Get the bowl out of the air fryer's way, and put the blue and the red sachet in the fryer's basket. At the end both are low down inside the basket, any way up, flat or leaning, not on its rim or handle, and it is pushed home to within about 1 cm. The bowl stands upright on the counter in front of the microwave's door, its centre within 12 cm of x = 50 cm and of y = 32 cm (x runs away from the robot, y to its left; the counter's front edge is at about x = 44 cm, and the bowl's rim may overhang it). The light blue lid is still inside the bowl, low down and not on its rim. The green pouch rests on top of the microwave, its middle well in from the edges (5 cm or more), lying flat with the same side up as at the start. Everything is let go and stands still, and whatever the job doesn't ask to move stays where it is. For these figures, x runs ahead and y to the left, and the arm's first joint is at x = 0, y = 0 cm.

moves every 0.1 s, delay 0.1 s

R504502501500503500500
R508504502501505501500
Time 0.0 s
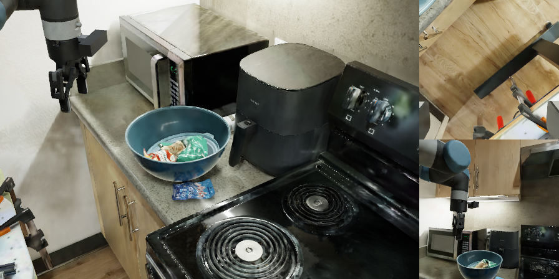C534 R422623467498600499483499401085

R520510505502512502500
R531516508503519503500
R549524513505529505500
R563531516507538506500
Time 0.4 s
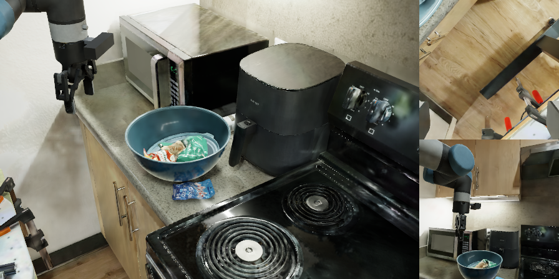C534 R427626468497600501472500404085

R576537519508546507500
R584542521509551508500
R589545522509554508500
R592546523510556508500
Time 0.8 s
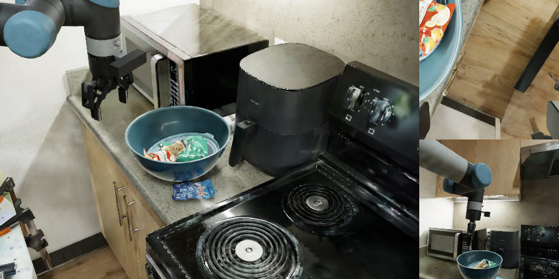C534 R443633472493599509443504418085

R589545522509554508500
R586544522509552508500
R577539519508546508500
R570536517508542507500
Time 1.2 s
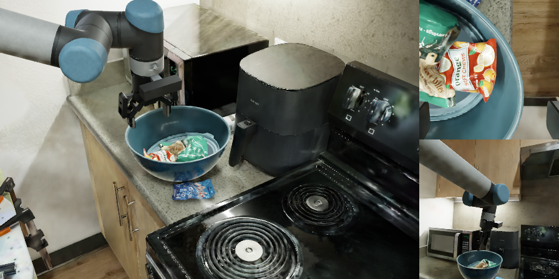C534 R467645479494598521410504456085

R558530514507535506500
R549525512505529505500
R536519508504522504500
R527514506503516503500
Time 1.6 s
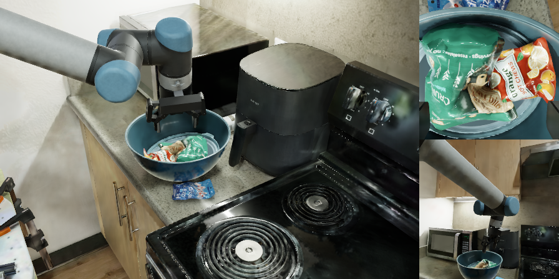C534 R480651482496596527401501483085

R517510503502510502500
R510506502501506501500
R505504500501503501500
R502503500
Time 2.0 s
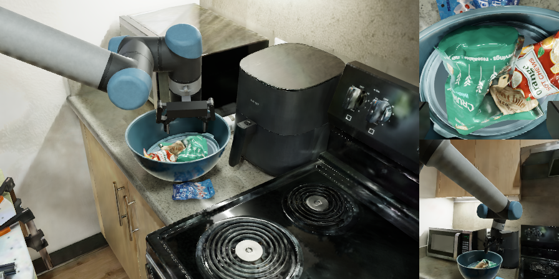C534 R484653483497596529400500491085

R501502500
hold
hold
hold
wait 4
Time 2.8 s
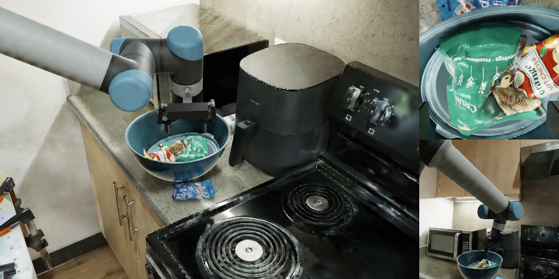C534 R485654483497595530400499492085

R500507503
R501513507499501500500
R502532516
R502549525499502500500
R501561528
R499567529
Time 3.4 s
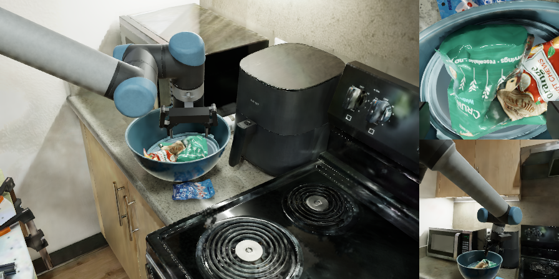C534 R486662487498596529400500494085

R498563525
R496557521
R496546517
R496537513
